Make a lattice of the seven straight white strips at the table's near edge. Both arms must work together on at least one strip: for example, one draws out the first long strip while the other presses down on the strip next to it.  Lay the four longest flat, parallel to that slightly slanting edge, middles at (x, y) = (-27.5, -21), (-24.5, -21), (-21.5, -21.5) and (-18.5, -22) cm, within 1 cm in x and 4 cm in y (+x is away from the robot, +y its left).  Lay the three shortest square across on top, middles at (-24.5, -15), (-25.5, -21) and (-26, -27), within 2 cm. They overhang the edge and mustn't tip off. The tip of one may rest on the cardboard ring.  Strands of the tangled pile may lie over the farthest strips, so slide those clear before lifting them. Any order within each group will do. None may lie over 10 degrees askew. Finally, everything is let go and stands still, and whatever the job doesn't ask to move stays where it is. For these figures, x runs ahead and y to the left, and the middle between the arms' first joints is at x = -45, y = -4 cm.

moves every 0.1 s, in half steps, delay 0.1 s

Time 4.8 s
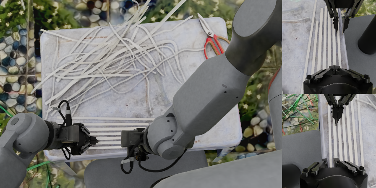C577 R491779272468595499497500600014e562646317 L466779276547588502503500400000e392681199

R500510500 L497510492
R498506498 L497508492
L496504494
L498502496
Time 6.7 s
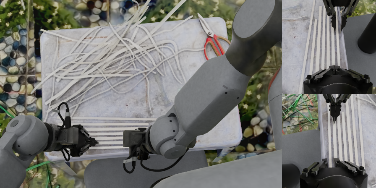C577 R492781272467594499497500600014e562646317 L466781275548588502503500400000e392681198

R508504501 L498504498
R508504501 L498504498
R508504501 L498504498
R508504501 L498504498
R508504501 L498504498
R508504501 L498504498
R508504501 L498504498
R508504501 L498504498
R508504501 L498504498
R508504501 L498504498
R506502500 L498504498
R504502500 L498504498
R504502500500500496486 L498504498
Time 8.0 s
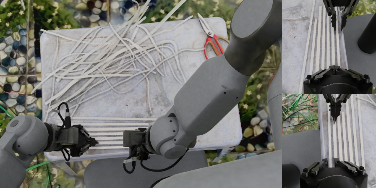C577 R492781272467594499497500600014e561646317 L466781275548588502503500400000e392681198

R504502500500500496486 L498504498
R500500502500500500493 L498504498
R500500504500500500495 L498504498
R500500504500500500495 L498504498
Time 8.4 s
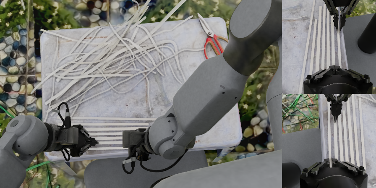C577 R492781272469595498497501600006e561646317 L466781275548588502503500400000e392681198

R500500504502500500495 L498504498
L498504498
L498504498
L498504498
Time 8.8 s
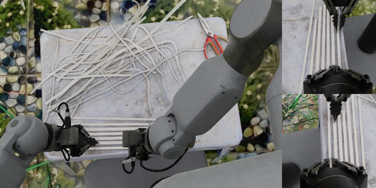C577 R492781272469595499497500600006e561646317 L466781275548588502503500400000e392681198

L498504498
L498504498
L498504498
L498504498
L498504498
L498504498
L498504498
L498504498
L498504498
L498504498
R514498499 L498504498
R530498500 L498504498
R558498501498500498495 L498504498
R574498502 L498504498
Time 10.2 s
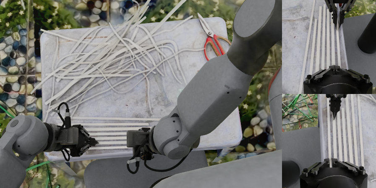C577 R496781273469595499496499600006e563645317 L466781275548588502503500400000e392681198

R578498500 L498504498
R572498498 L498504498
R548486496 L498504498
R526474496e504466504 L498504498
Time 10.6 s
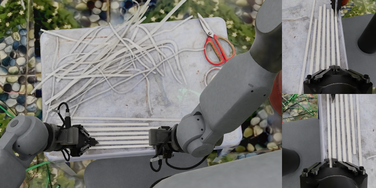C577 R510781274469595499496500600006e572640318 L466781275548588502503500400000e392681198

R534470499e512458503 L498504498
R560474501 L498504498
R600484500498498498495 L498504498
R620490499498494500495 L498504498
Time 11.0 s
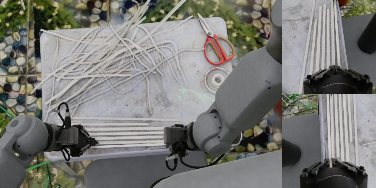C577 R521777274469595499496499600006e578633317 L466781275548588502503500400000e392681198

R630496500498494498495 L498490498
R626496502498494498495e584462473 L498474498
R594498503e570474473 L492446499500502500540
R572502506 L486426503502502498540
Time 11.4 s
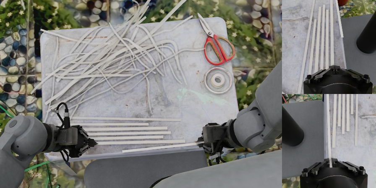C577 R546776274470595497490500600006e591626314 L465778274547588501503499400003e390679197

R534510503500498502495 L452424504502500500540
R516518501 L424430500502500500540
R500518498 L398428494502500500540
R494514498 L388424491502500502536
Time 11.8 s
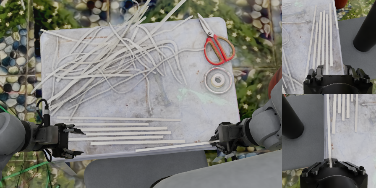C577 R553779275470595497490500599006e596625312 L454764273548587501502500400059e384666194

R492506499500500500514 L392428492500500502521
R494502500500502500507 L402434492500500502509
R496498500500502502505 L430456497
R496498496 L452472498
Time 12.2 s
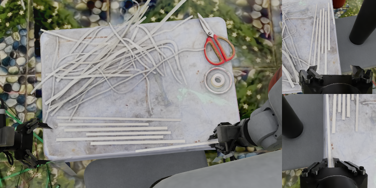C577 R553780275471596497490500599013e595627312 L434750271548588501502500400087e378647190

R496498498 L484488497
R496498498 L492496501
R496498498
L504498502
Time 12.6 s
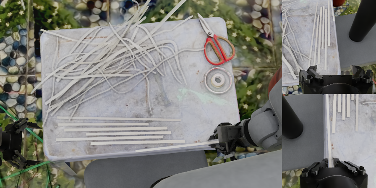C577 R553780275470595497490500599013e596627312 L430748271547588501503500400087e377642190

L504498502
L504498502
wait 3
R500486500
R500472500
R484468503
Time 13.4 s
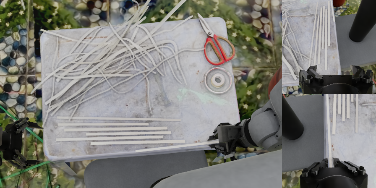C577 R552778275470595497490500600013e596626312 L430748271548588501503500400087e377642190

R470474502
R433486505
R405496505500502500500
R375500506e463540515
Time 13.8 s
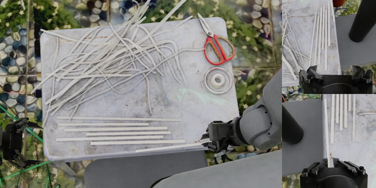C577 R543774276470595497491500600013e593624313 L430748271548588501503500400087e377642190

R367502504500502502500e455548516
R361504509
R361504509500502502500
R361504511500504502500
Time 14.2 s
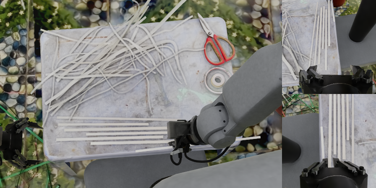C577 R517775277470595497493501600013e581632316 L430748271548588501503500400087e377642190

R361504513
R373504514502502500500
R384504515502504500500
R419510510
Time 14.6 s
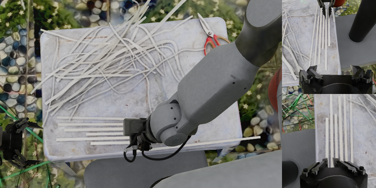C577 R493775278469595497495501600013e566638318 L430748271548588501503500400087e377642190

R445514508
R477522506
R490524503
R500518502
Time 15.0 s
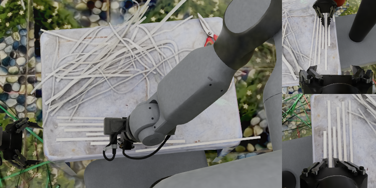C577 R481778279469595498497501600013e557643318 L430748271548588501503500400087e377642190

R500508500
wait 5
R502504500
R502510500
R500512500
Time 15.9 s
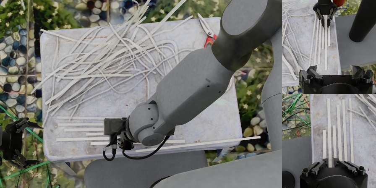C577 R481780279469595498497501600013e556645317 L430748271548588501503500400087e377642190

R500510500
R500504500
hold
hold
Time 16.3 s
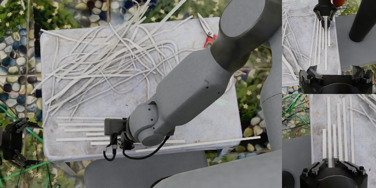C577 R481781279469595498497501600013e556646317 L430748271548588501503500400087e377642190

hold
R502502500
R504502500
R504502500500500500487
R504502500500502500488
R502500500500502500494
R502500500500500500494
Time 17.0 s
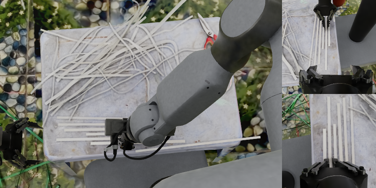C577 R481781279469595498497501600007e556646317 L430748271548588501503500400087e377642190

R502500500500500500494
R518500501
R532498503
R546496502500500498494
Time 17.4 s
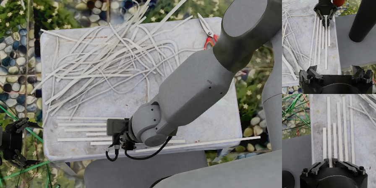C577 R483781279469595498497501600007e558645317 L430748271548588501503500400087e377642190

R552496502e524480504
R540482501
R528472502
R548472502
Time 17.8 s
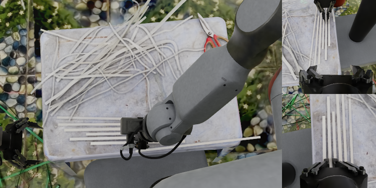C577 R492779280470595498497501600007e564641318 L430748271548588501503500400087e377642190

R582478502
R618490501
R630494500
R642498501500498498494
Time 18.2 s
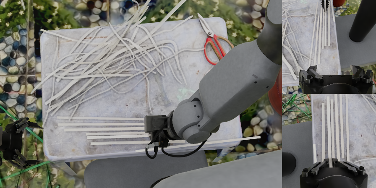C577 R510776281469595499497500600007e576634317 L430748271548588501503500400087e377642190

R640496501
R636498503
R630498504
R600500506e573474466
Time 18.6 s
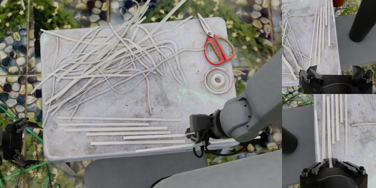C577 R538776281469595498495500600007e593626313 L430748271548588501503500400087e377642190

R576504506e558486470
R538512507
R518520505
R502518502
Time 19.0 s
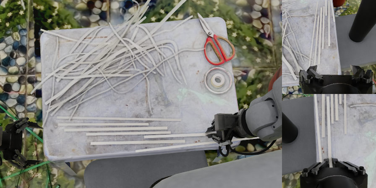C577 R551778282470595498496500600007e603624308 L430748271548588501503500400087e377642190

R500514502
R496508504502498500514
R498504504500498500509
R498502504500498500506
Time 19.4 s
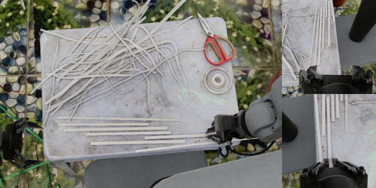C577 R551780281470595498496501600012e602626309 L430748271548588501503500400087e377642190

R498500504
R496498504
R498498502
R498498502
R498500502
hold
R498486502
R500470500
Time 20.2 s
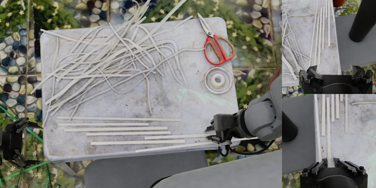C577 R551780282470595498495501600015e602626309 L430748271548588501503500400087e377642190

R484468503
R468474503
R429486512500502502500
R400496518500504502500e469528518
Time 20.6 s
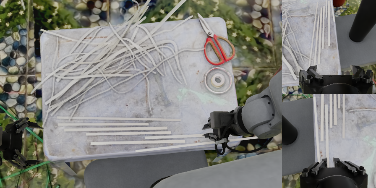C577 R548775283470595498495500600015e602622309 L430748271548588501503500400087e377642190

R376502522e454540522
R367504528500504502500
R359504531500504502500
R361504531500504502500
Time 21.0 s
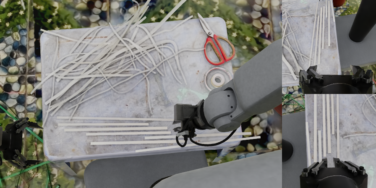C577 R521775288470595499498501600015e590629314 L430748271548588501503500400087e377642190

R371504532502504502500
R385504529
R418510520500504500500
R445512516
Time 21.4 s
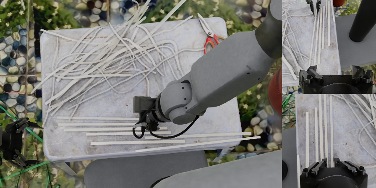C577 R497775293468595500500500600015e574635318 L430748271548588501503500400087e377642190

R477522508e462510503
R490526503e468508501
R502518502
R502508500
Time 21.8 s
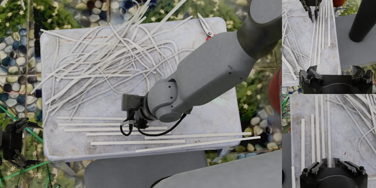C577 R491779295469595501501500600015e567637318 L430748271548588501503500400087e377642190

hold
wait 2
R500506498
R500510498
R502512498
